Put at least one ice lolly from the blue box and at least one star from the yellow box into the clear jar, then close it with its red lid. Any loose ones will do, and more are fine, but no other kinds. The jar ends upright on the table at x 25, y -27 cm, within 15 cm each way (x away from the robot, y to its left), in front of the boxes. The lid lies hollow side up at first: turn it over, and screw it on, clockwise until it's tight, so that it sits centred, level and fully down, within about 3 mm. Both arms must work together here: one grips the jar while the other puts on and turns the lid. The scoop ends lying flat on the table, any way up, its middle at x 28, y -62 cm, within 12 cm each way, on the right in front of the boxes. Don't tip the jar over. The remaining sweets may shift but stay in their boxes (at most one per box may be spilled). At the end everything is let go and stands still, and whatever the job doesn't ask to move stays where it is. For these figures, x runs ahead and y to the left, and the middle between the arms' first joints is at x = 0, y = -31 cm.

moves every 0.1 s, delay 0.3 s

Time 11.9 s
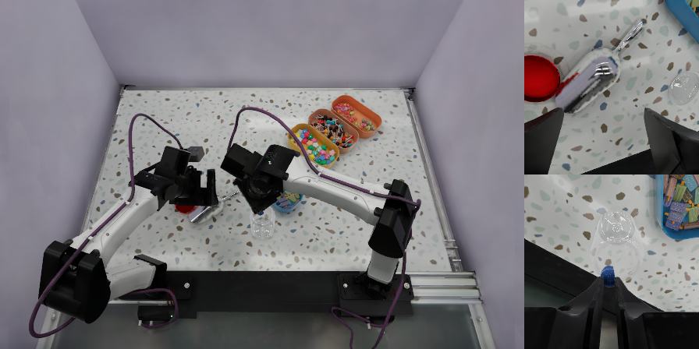C561 R496702338481595523583503555011 L455721353530586541596474486086

R505494503504504501490 L499491504
R503495502503502501490 L499495502
R501499501
R501502501 L499501499
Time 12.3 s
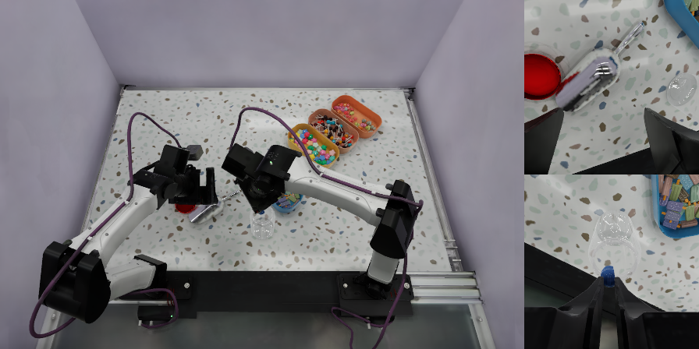C561 R497701339481595526585502553011 L455719354529586542596473488086

R500503500
hold
hold
hold
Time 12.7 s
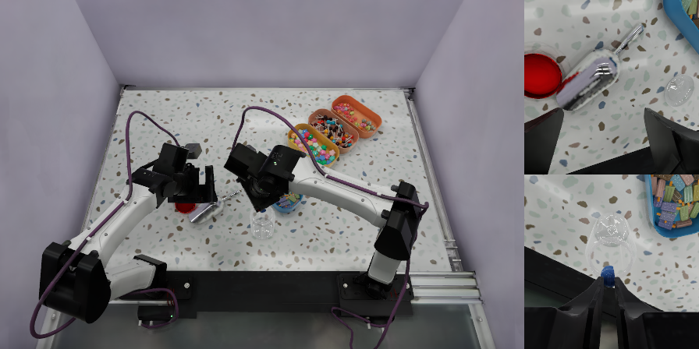C561 R497700339481594528586502552011 L455719353529586542596473489086

R500502500 L497502503499497500500
R501504500 L493505505497493500500
R502509500501500500490 L485510510492484501500
R502513499 L478514515489477502500
R501516500 L471518518485470503500
R499515502 L466520519482466503500
R497512502502500502490 L466520517482465503500
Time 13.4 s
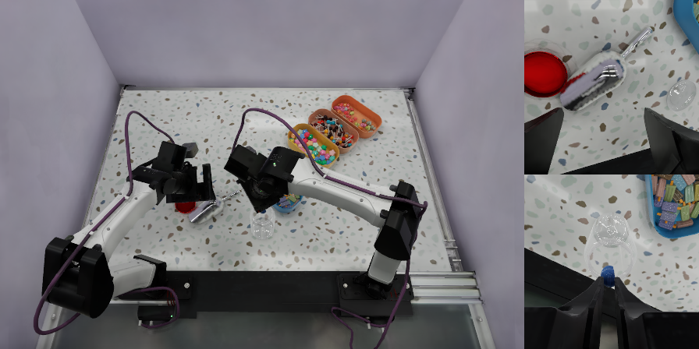C561 R498704339483594528586501552011 L451721356524589539596473502086

R497509502502500502490 L468519515482466504500
R496502503502500502490 L476515509486473503500
R497499502502500502490 L483511504489479503500
R498497501502500502514 L490506498493487502500
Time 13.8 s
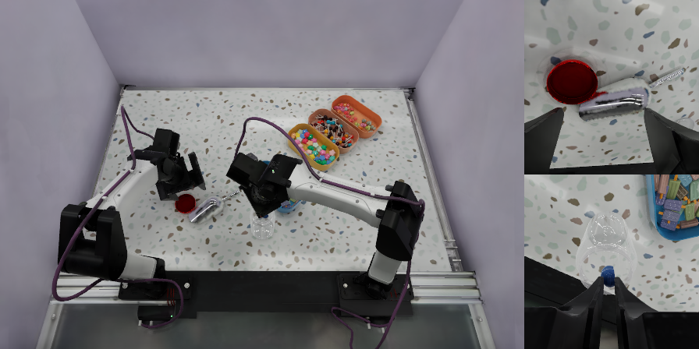C561 R499709339483595528586500551011 L441727364509596528590480538086

R499498501501500501514 L495503496496493501500
R499497500501500501512 L497501495497497501500
R499497500 L498501495498498501500
R499497500 L498501495
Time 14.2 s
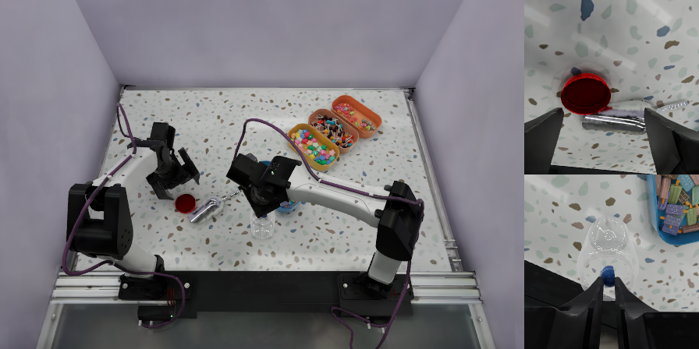C561 R498710339482594529586500551023 L438730366504598522583485553086

R499497500 L498501495
R500498500 L498501496
R500499499 L499501496
R500499499 L499501497
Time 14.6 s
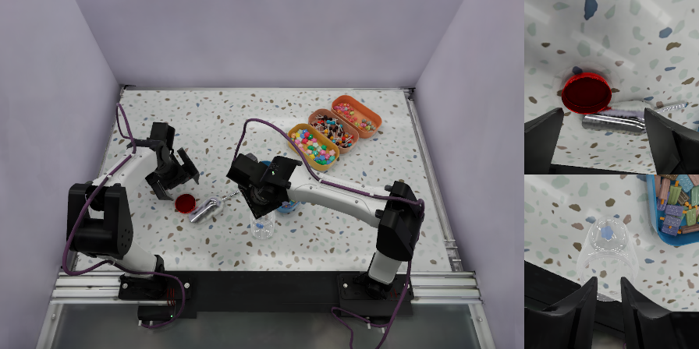C561 R498710339482594529586501551024 L437730365503598521582486555086

R501491499501500503500 L500501498
R501483499503500505500
R504473506503501507500
R505467513503501508500
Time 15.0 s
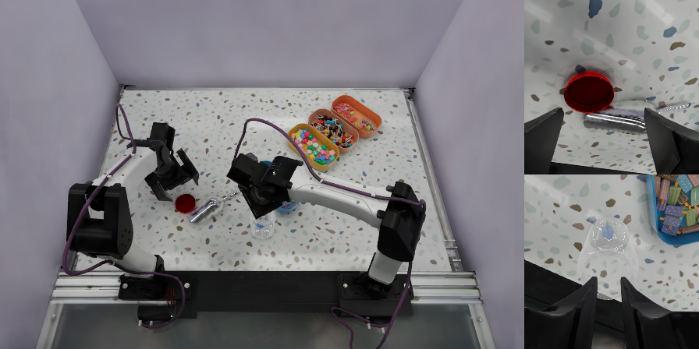C561 R498709339481594530586501551024 L437730365502598520582487555086

R506478532498503503500
R506488549493504499500
R506502563488504494500
R507521565482503488500
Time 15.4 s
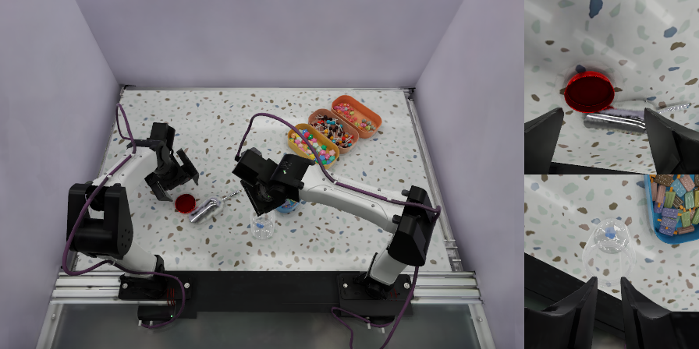C561 R499700341475590534587506550024 L437730365502598520582487555086

R508536557481500487500
R509541549482499489500
R511547537485497492500
R508549534489496495500
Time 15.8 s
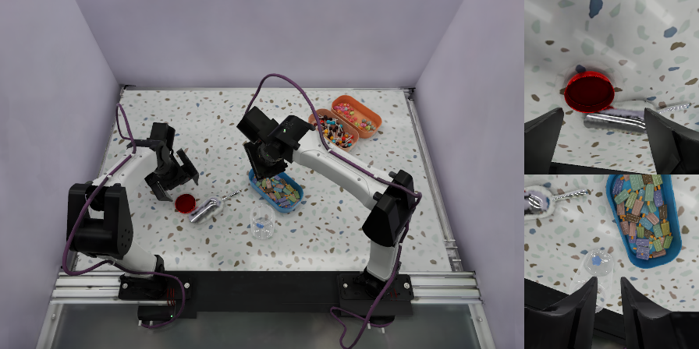C561 R499700366482594530592505539024 L437730365502598520582487555086

R506552531492495498500
R502553532494495500500
R498544529497495502500
R497536524498496502500
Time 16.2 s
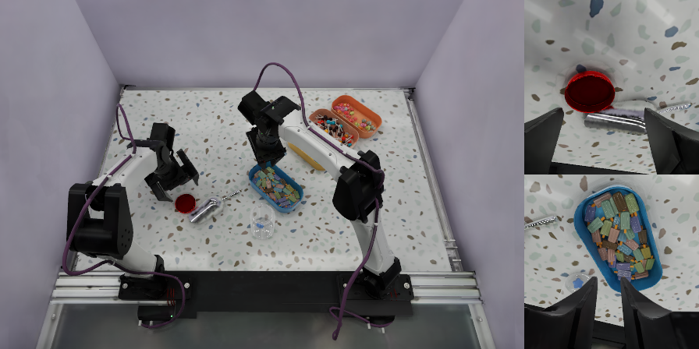C561 R503713378490597521593501538024 L437730364502598520582487555086

R496523516498496503500
R495515509498496503500
R496511505497497502500
R497510504497498502500
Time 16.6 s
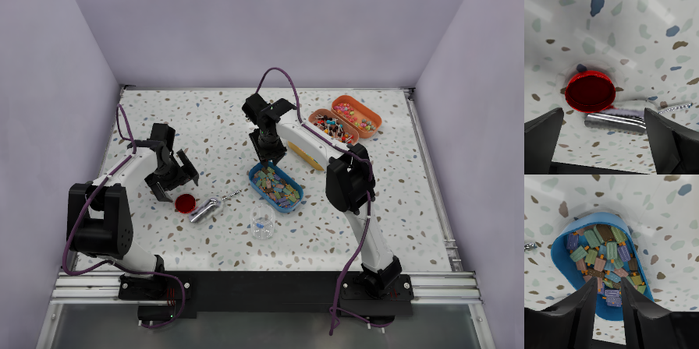C561 R503723385490598520592501539024 L437730364502598519582487555086

R498510503497498501500
R498510502497498501500
R499510502497498501500
R500506501
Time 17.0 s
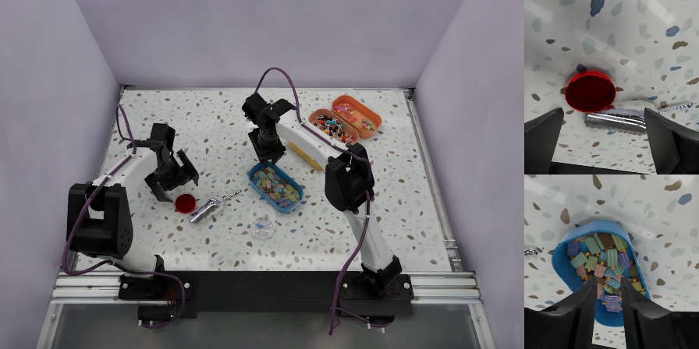C561 R503723386489597520592502540024 L437730364502598520582487555086

hold
R499498501
R499498500
hold
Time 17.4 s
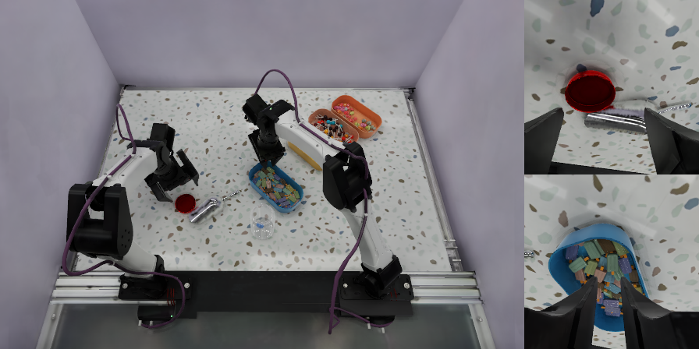C561 R503727386488598517591504541024 L437730364502598520582487555086

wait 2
R501502499500500499500 L500504499498500500500
R501505499499500498500 L500507498497500501500
R503513497498500497500 L499516495493500501500
R504521496496500495500 L499525492489500501500
R504528495495500494500 L498531489486500502500
R505533494493500494500 L498532488486500502500
R505530494494500494500 L499527489488500501500
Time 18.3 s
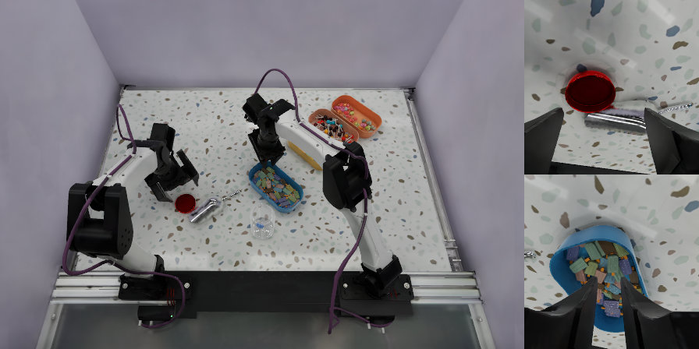C561 R502727386488598517591504541024 L437732364502599517582489556086

R505524494495500495500 L498523490489500501500
R504516495497500496500 L498519491491500501500
R504513496497500497500 L499516492492500501500
R503510496498500497500 L500511494495500501500
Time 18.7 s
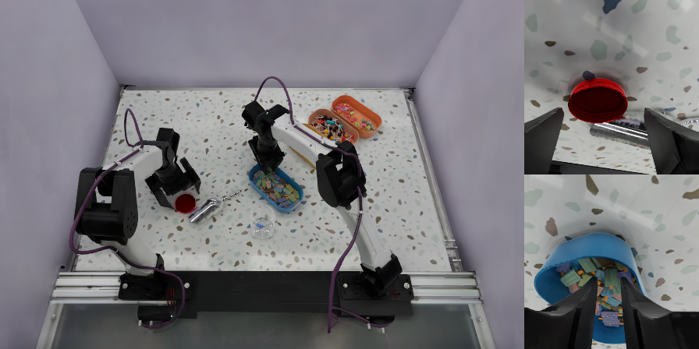C561 R503736385492599511591502541024 L437739361501600505582496557086

R503509496498500497500 L500508496496500501500
R503508497498500497500 L499507497497500501500
R503506497 L499506496496500501500
R503506497 L499506496496500501500
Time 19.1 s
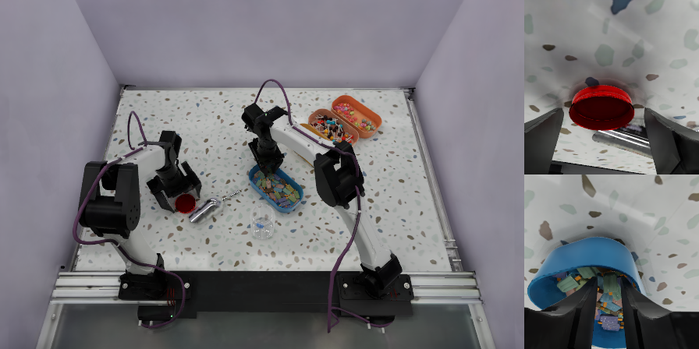C561 R504737385493599510591502541024 L437742360501600502582499557086

R503505497 L499506496496500501500
R503504497499500498476 L499505497497500501460
R502503498500500498476 L499502499499500500460
R502502499500500499486 L499501500499500500460
